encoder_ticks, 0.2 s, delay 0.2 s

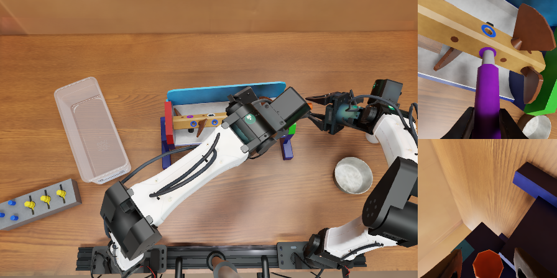R joints -21 101 64 -32 -54 59, 392 -257 146, 51 66 -55, -70 -5 -71, 45. L joints -54 109 107 -64 -10 -80, 292 -100 233, 38 -22 -90, 39 -84 37, 19. Camera 29 40 917, 33 -1 -94, -2 -100 1
1805,3197,2777,1681,1439,2718,45,1437,3286,3271,1316,1935,1133,19

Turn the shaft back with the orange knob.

1803,3194,2771,1681,1439,2716,12,1378,3226,3305,1247,1902,1083,5
